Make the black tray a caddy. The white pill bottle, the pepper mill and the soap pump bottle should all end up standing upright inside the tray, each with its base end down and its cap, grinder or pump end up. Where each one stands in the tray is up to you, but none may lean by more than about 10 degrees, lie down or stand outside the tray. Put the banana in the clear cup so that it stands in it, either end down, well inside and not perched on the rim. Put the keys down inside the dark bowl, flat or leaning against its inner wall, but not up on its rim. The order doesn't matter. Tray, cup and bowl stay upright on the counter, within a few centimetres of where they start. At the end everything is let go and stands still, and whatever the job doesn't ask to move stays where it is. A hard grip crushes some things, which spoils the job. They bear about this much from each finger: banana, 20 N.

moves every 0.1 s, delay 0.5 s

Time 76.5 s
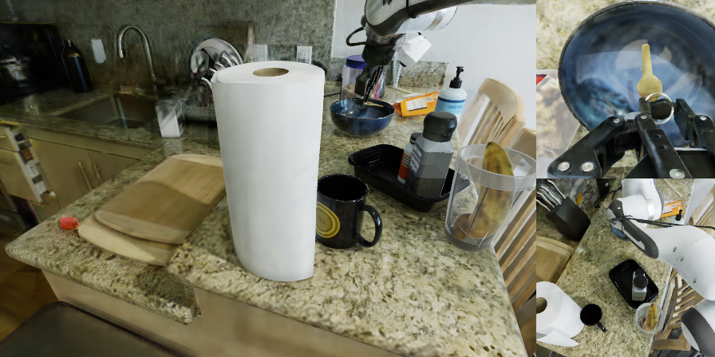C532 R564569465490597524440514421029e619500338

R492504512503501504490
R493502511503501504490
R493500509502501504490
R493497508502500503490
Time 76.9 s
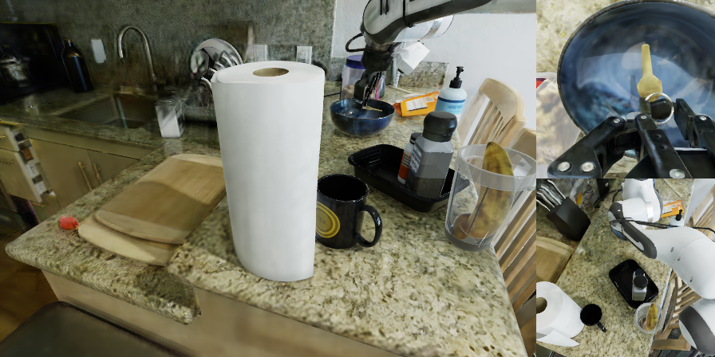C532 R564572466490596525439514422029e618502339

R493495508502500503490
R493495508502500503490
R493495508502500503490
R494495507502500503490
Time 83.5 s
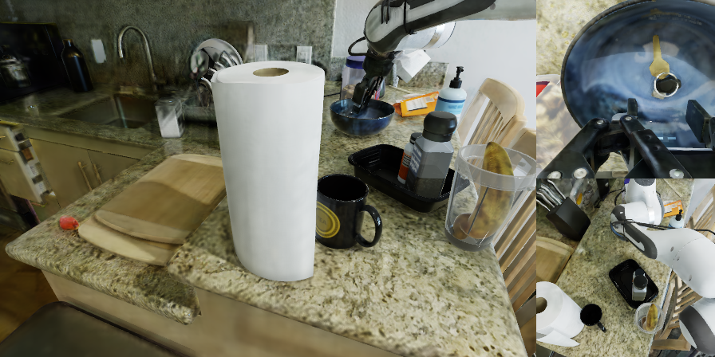C532 R567571469487595529434513426050e619500338

R538474483494517503500
R537474483494517503500
R537475483494516503500
R537475484494516502500
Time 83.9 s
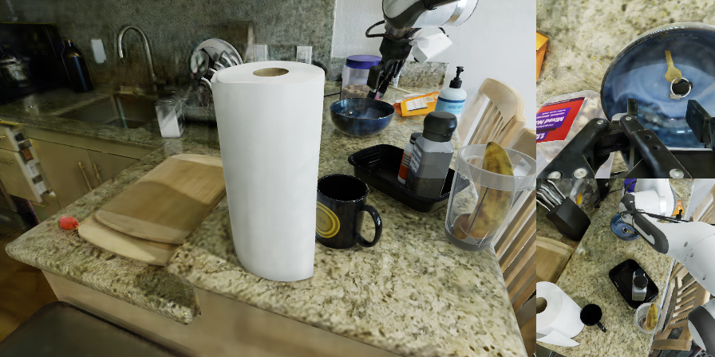C532 R578563468489596526424509436050e623495336

R537475484494517502500
R537475485494517502500
R537475485495517502500
R537474487495517502500
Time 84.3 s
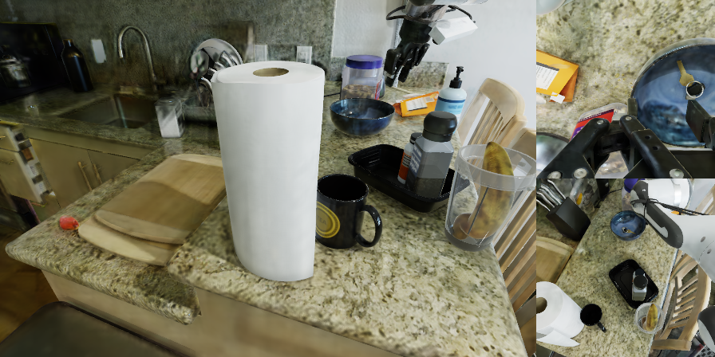C532 R589554466491597524415505447050e627490333

R537473487495517502500
R537473488495517501500
R537472489495517501500
R537473490495518501500
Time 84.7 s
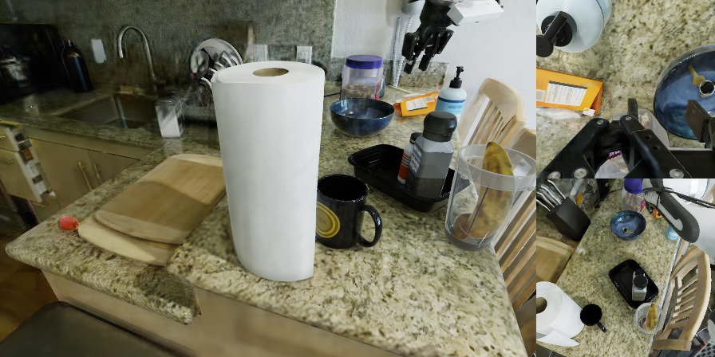C532 R599546464492597522408501460050e630487331

R538474491495519500500
R535486493495521500500
R530496494495521500500
R525504495496520500500
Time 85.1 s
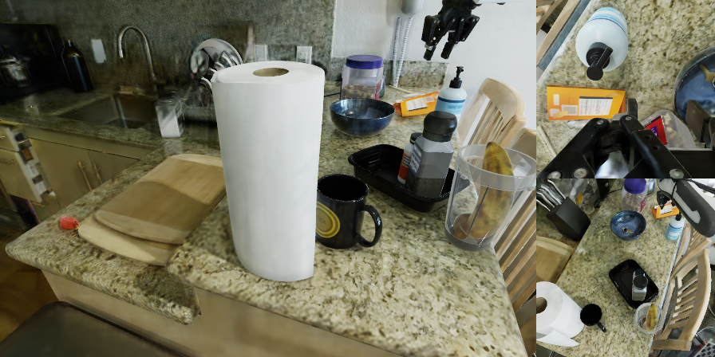C532 R610537461493598519403498474050e634484330

R517506496497515500500
R511510497497511499500
R508514497497509499500
R506516497497508499500
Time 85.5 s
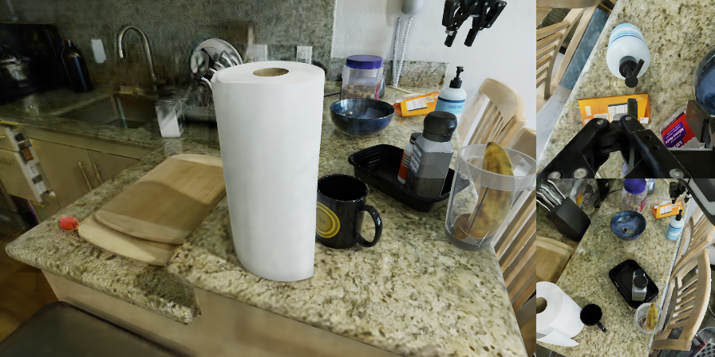C532 R620531459495598517400496491050e636483329

R506516498497508499500
R506516499498508499500
R506515500498508499500
R506514501499507499500
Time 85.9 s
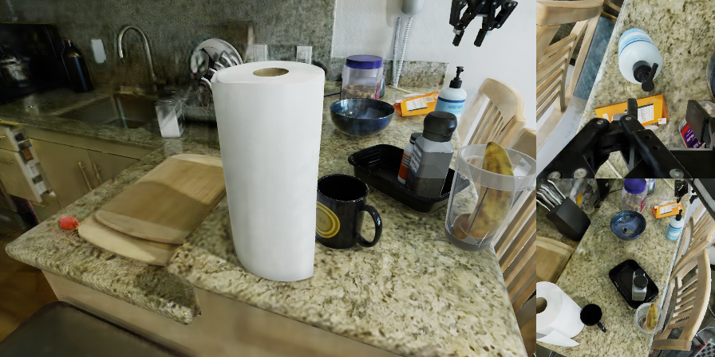C532 R623532459495599516400495502050e637483330

R505511502500506498500
R504508502500505498500
R504506502500504498500
R504505502500504498500
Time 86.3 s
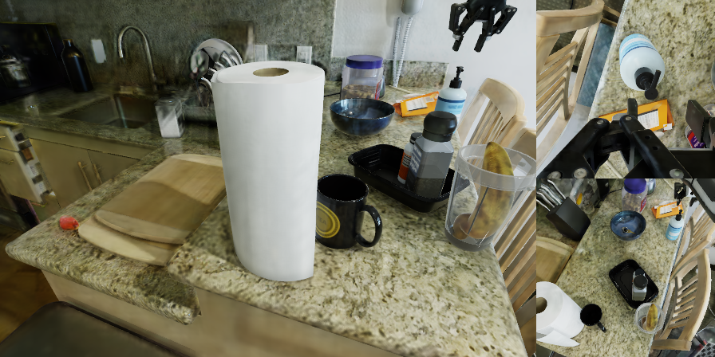C532 R624535458496599514400495507050e637484330

R504505502500503498500
R504505502500503498500
R504505502500503498500
R504504502
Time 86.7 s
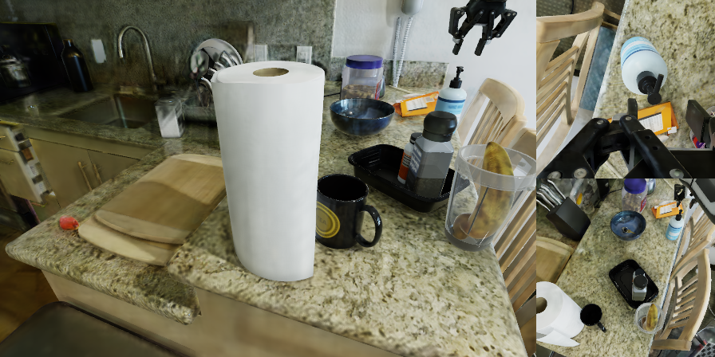C532 R624536458496599513401495509050e637484330

R503502501
R502501501
hold
hold
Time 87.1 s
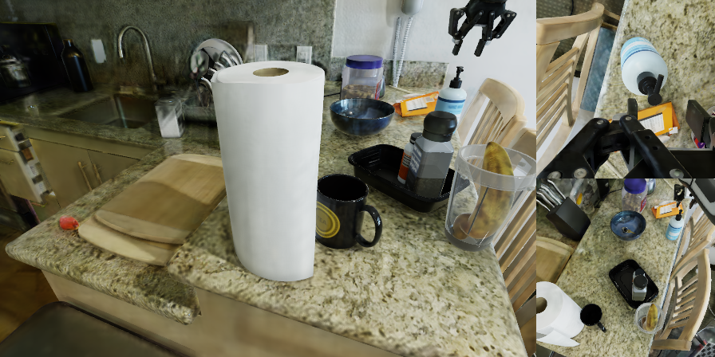C532 R624537458497599513401495511050e637484330

hold
hold
R499508500500499501508
R499516501500499501508
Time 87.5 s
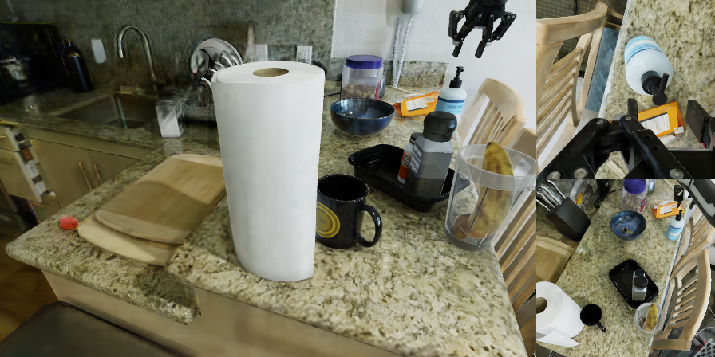C532 R625538459498599513401497512050e636484331

R498526501500499501507
R497531501
R496525500
R496522500
R496519500
R497517500
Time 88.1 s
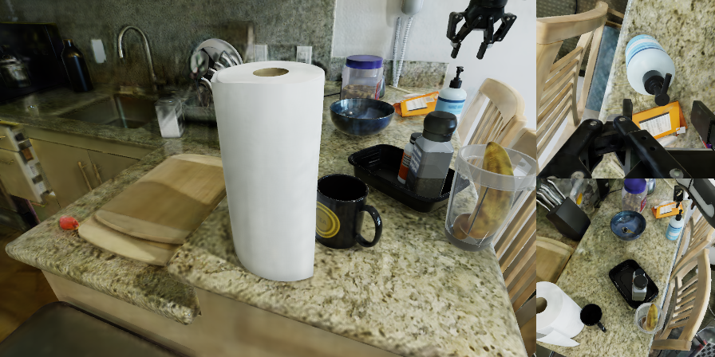C532 R626541460498599513401497513058e636484331

R497516500
R497511500
R497509500
R497508500
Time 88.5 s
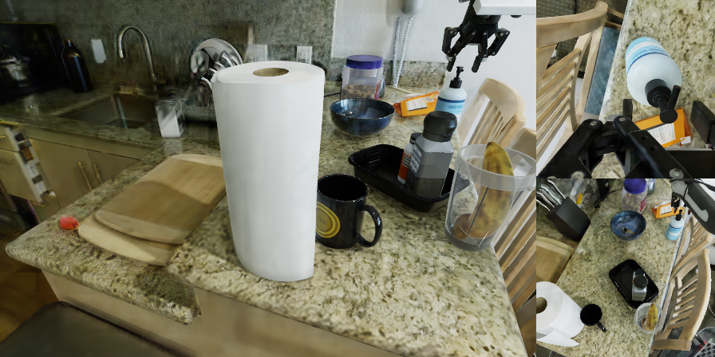C532 R625549460499599513401497513058e636485331

R497509500
R496510501
R496510501
R496508501
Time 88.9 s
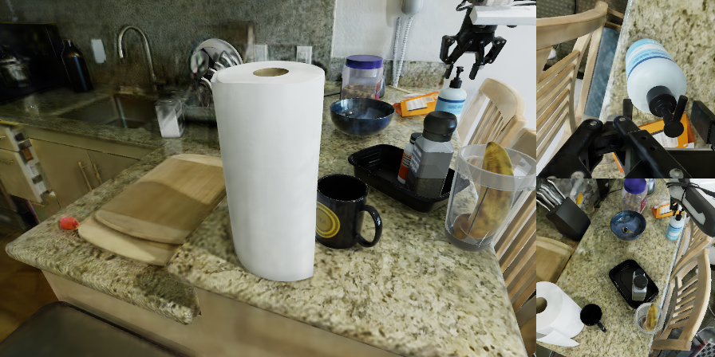C532 R625553460499599513401497513058e635485331

R497505500
R497502500
R497501500
R496500500
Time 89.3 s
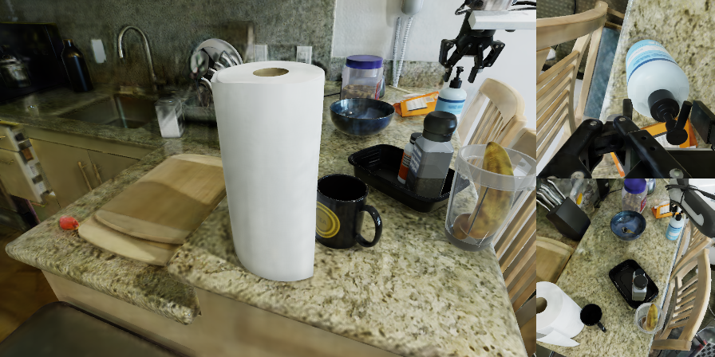C532 R625555461499599513401497513058e635485331

R496501500
R496501500
R497500500
hold
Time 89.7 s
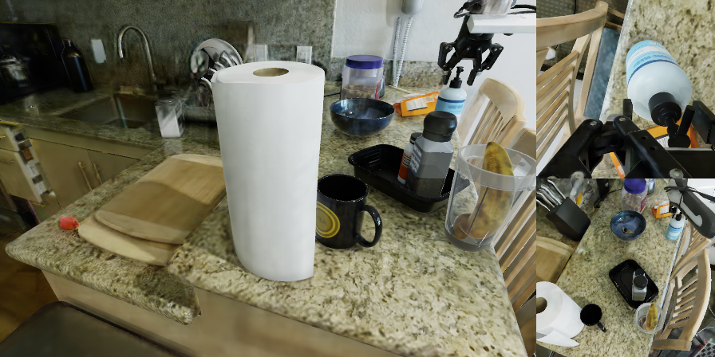C532 R625556461499599513401498513058e635485331

hold
hold
hold
hold
R501500500500500500460
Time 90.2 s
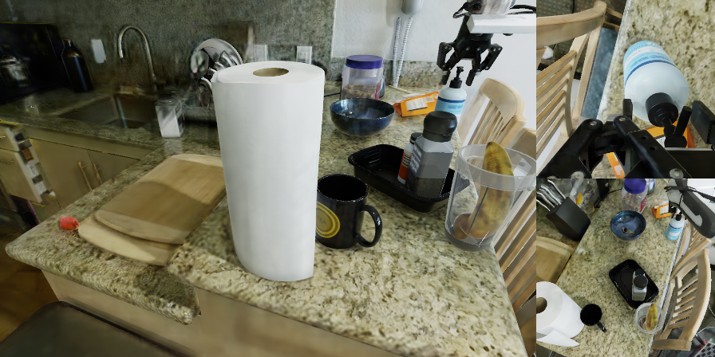C532 R624556461498599513401496511058e635485331

R501500500500500500460
R500500500500500500460
R500500500500500500460
R500500500500500500462
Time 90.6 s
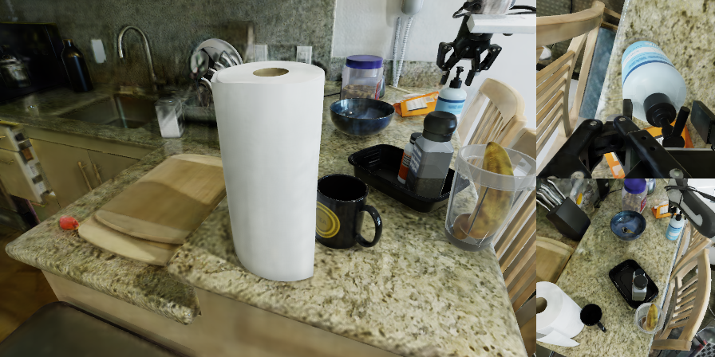C532 R624556461497599513401496511058e635485331

R500500500500500500471
R500500500500500500473
R500500500500500500473
R500500500500500500473
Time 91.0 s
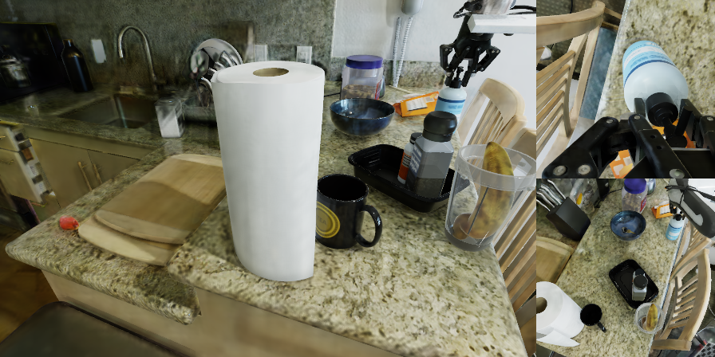C532 R625556461497599513401496511029e635485331

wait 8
R500489500
R500478500
R497465498
R495453495
R489449488
R485449482
R479457475
R476464469499502498490
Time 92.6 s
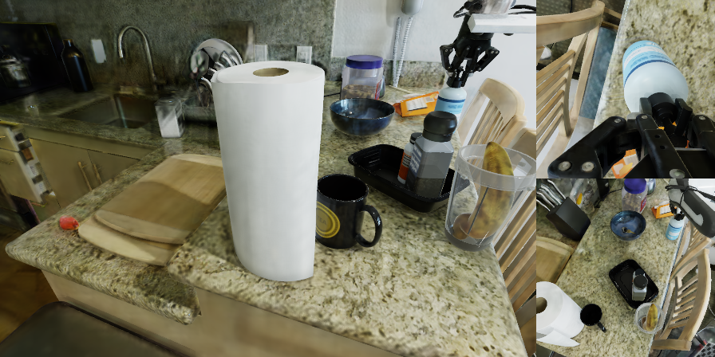C532 R624555461497599514401496511027e635485331

R473472465499503497490
R472477462499503497490
R473481460499503498490
R475482459499502498490
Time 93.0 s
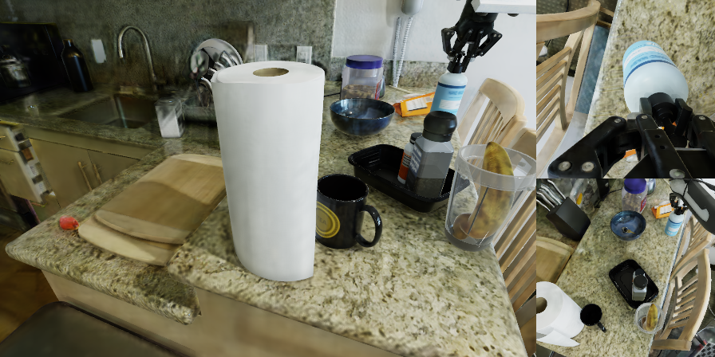C532 R620544459495599514401494509027e635483329

R476481459
R477481459500503498490
R477481460500503499490
R477481460500503499490
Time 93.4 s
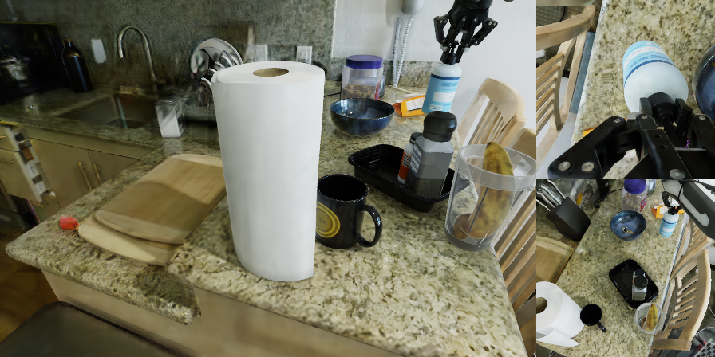C532 R610538451496599514401495509027e635480323

R477482461
R477482462501502498490
R477482462501502498490
R477482463501503498490
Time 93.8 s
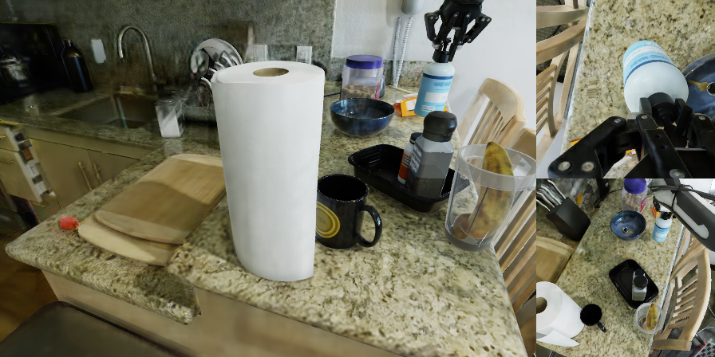C532 R600536442496599513401495509027e635476317

R478482463500503499490
R479482463500503498490
R480482463500503498490
R480481463500503498490
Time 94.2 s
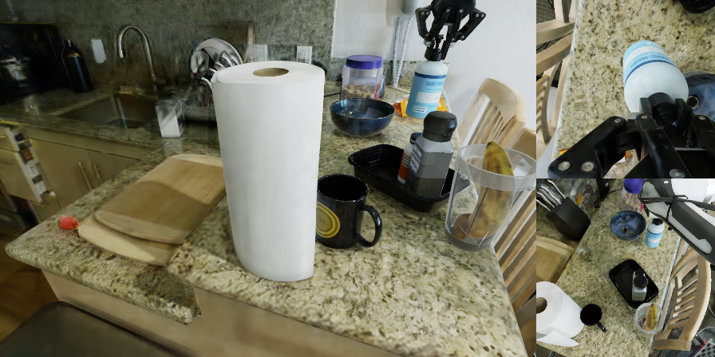C532 R591533433496599513401495509027e636473311

R479481463500503498490
R480482464500503498490
R480484464501503498490
R480486464501503497490
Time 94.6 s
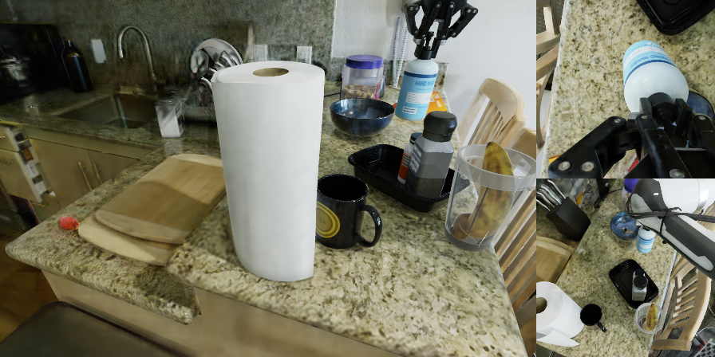C532 R581530424496599513401494509027e637471307

R480491465501503497490
R481496465500503498490
R484506469500503498490
R488513473501503498490
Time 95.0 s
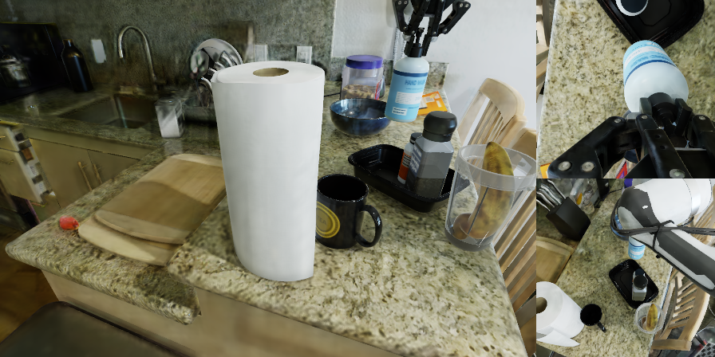C532 R571527414495599513401494509027e637470303

R495510482502503498490
R499512488502503498490
R502512492502503499490
R503511494503503499490
